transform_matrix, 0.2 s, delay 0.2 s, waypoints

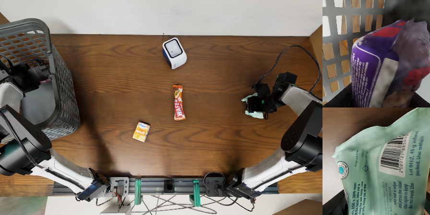R 335 -404 19, 15 1 -99, 1 -100 -1, 58. L 437 567 141, 66 29 -69, -63 -27 -72, 42. Camera 63 34 789, 33 -1 -94, 0 -100 1
right matrix: 0.988 0.009 0.154 0.335 0.007 -1.000 0.011 -0.404 0.154 -0.010 -0.988 0.019; gripper: 0.058
left matrix: 0.396 -0.634 0.665 0.437 -0.918 -0.272 0.288 0.567 -0.001 -0.724 -0.690 0.141; gripper: 0.042

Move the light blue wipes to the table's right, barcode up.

right matrix: 0.988 0.010 0.154 0.336 0.009 -1.000 0.008 -0.404 0.154 -0.006 -0.988 0.020; gripper: 0.085
left matrix: 0.398 -0.637 0.660 0.437 -0.917 -0.282 0.281 0.567 0.007 -0.717 -0.697 0.137; gripper: 0.083
